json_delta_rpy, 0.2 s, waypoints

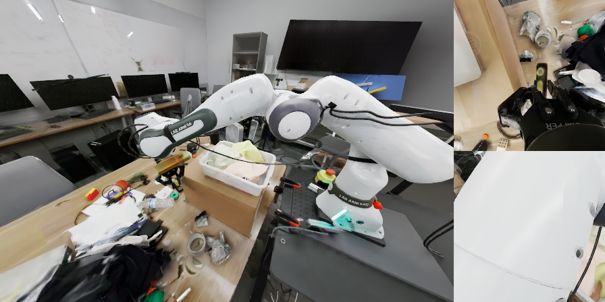R 682 269 284, -21 2 -98, 28 96 -4, 26. Camera 272 515 789, 39 -72 -58, -87 -49 2

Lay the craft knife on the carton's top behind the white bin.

{"arm": {"position": {"x": 9.2, "y": -55.2, "z": 30.0}, "rotation": {"roll": 2.0, "pitch": 0.4, "yaw": 12.8}, "grip": 0.00}}
